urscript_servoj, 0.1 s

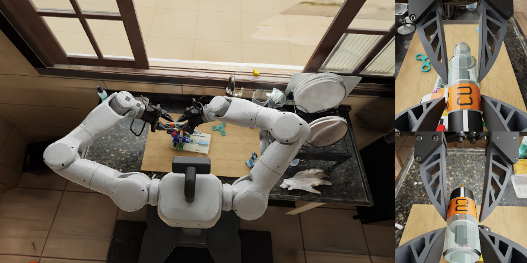R joints 42 -62 -49 -108 102 2 31, 365 86 244, -2 80 -60, 100 1 -2, 29. L joints -32 -18 34 -107 -65 14 -61, 367 124 241, -1 -79 -61, -100 1 0, 43. Camera -178 -25 1209, 47 2 -88, 6 -100 1
servoj([0.7409, -1.0778, -0.8485, -1.8807, 1.7867, 0.0274, 0.5457]) # right
rq_move(171) # right
servoj([-0.5599, -0.3195, 0.5867, -1.8631, -1.1419, 0.2365, -1.0707]) # left
rq_move(134) # left

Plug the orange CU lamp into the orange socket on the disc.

servoj([0.7411, -1.0775, -0.8483, -1.8775, 1.7865, 0.0272, 0.5472]) # right
rq_move(255) # right
servoj([-0.5677, -0.3124, 0.5865, -1.8565, -1.1382, 0.2381, -1.0882]) # left
rq_move(132) # left
